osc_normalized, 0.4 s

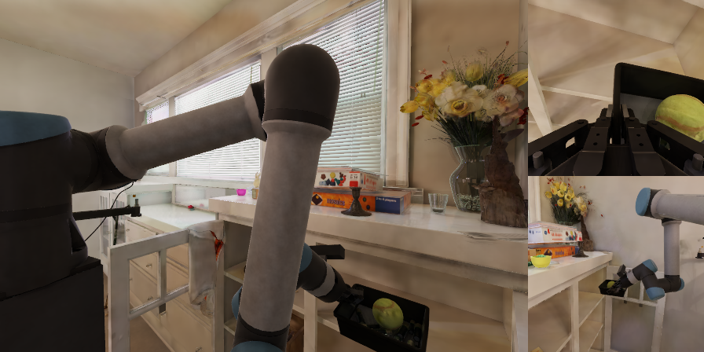R 467 -406 -193, 70 -34 -63, -22 -94 25, 8. Camera -119 -448 148, 90 44 -3, 44 -90 -1

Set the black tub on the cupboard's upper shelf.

[0.033, 0.007, -0.259, 0.001, -0.003, -0.005, 1.00]
